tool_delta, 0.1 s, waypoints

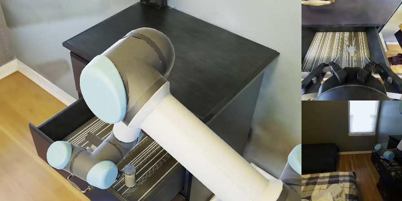R -135 1032 795, 41 79 46, 75 -1 -66, 85. Camera 818, 0 67 74, 100 0 0

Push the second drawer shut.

R486493482500507500501
